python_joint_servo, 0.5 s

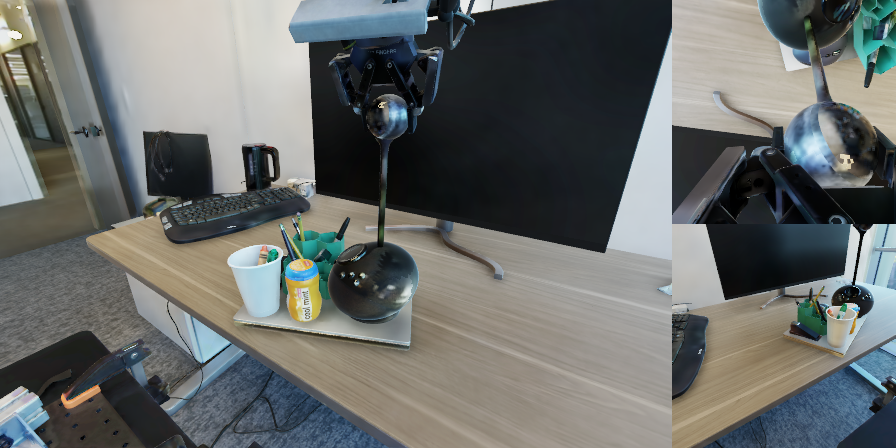R joints -16 10 8 -114 14 146 -32, 679 -73 337, 40 12 -91, -25 97 2, 62. Camera 258 -328 383, 70 61 -37, 64 -77 -3
arm.servo_j([-0.282, 0.180, 0.146, -1.989, 0.242, 2.547, -0.567])
arm.gripper.move(0.062)

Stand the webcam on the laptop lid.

arm.servo_j([-0.286, 0.166, 0.156, -2.044, 0.265, 2.613, -0.607])
arm.gripper.move(0.022)
